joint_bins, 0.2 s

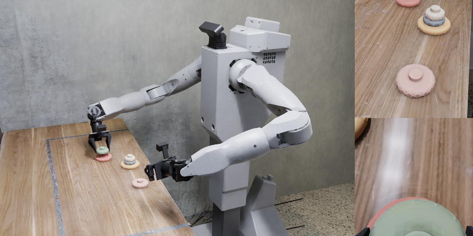R joints -44 -40 47 74 -9 -12 76, 656 -166 52, -3 67 -74, 100 5 1, 66. L joints 50 79 -71 -95 63 -10 57, 537 318 157, 20 -92 -34, -98 -21 0, 89. Torso joints -275. Base. Camera 1016 1689 903, -36 -87 -34, -92 39 0

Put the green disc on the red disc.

128 128 128 126 129 130 127 70 128 128 128 128 128 128 128 255 128 128 128 128
